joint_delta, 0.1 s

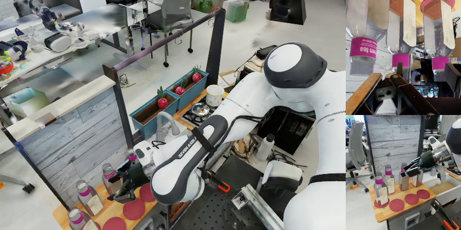R joints -57 70 52 -140 -17 206 -71, 551 171 196, 51 63 -58, -77 64 1, 62. Camera 153 295 919, 48 -52 -71, -74 -68 0

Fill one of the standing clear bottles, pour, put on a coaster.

R452439497465517476528499
